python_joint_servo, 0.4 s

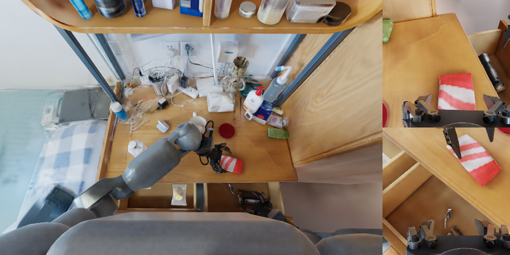R joints -39 2 -85 132 39 -3 41, 122 -244 29, 43 23 -87, 65 -75 13, 69. L joints 44 -77 22 -90 23 26 64, 271 -180 33, -16 -68 -71, -97 23 0, 89. Camera 113 -7 834, 38 0 -93, 1 -100 0
right.servo_j([-0.683, 0.032, -1.490, 2.311, 0.681, -0.049, 0.718])
right.gripper.move(0.069)
left.servo_j([0.772, -1.347, 0.385, -1.576, 0.396, 0.448, 1.109])
left.gripper.move(0.089)

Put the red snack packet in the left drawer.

right.gripper.move(0.070)
left.servo_j([0.773, -1.355, 0.393, -1.550, 0.396, 0.435, 1.093])
